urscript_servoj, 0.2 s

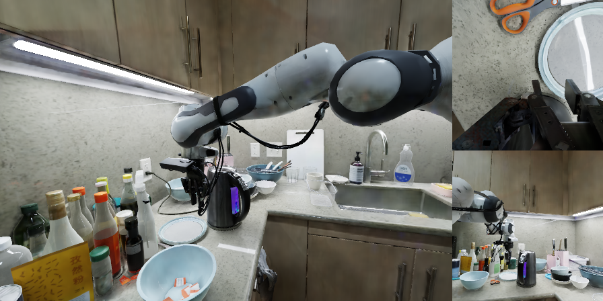R joints 13 47 2 -62 -2 109 89, 742 183 145, -1 -1 -100, 95 30 -1, 32. Camera 169 468 426, 80 -59 -15, -60 -80 -4
servoj([0.2212, 0.8165, 0.0404, -1.0802, -0.0365, 1.9023, 1.5490])
rq_move(163)

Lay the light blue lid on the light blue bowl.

servoj([0.2207, 0.8455, 0.0382, -1.0347, -0.0316, 1.8937, 1.5501])
rq_move(164)
